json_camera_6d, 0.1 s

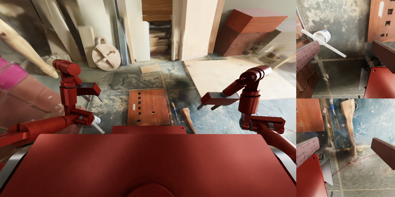R 414 72 596, 0 53 85, 100 1 0, 94. L -402 13 633, 0 55 83, 100 0 0, 94. Base. Camera 928, 0 -53 -85
{"right": {"position": [0.414, 0.072, 0.596], "rotation": [0.013, -0.845, 0.535, 1.000, 0.013, -0.004], "gripper": 0.094}, "left": {"position": [-0.402, 0.013, 0.633], "rotation": [0.004, -0.833, 0.553, 1.000, 0.004, -0.002], "gripper": 0.094}, "base": [0.000, 0.000, 0.000]}

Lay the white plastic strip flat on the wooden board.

{"right": {"position": [0.414, 0.072, 0.596], "rotation": [0.013, -0.845, 0.534, 1.000, 0.013, -0.003], "gripper": 0.094}, "left": {"position": [-0.402, 0.014, 0.635], "rotation": [-0.002, -0.834, 0.552, 1.000, -0.001, 0.001], "gripper": 0.094}, "base": [0.000, 0.000, 0.000]}
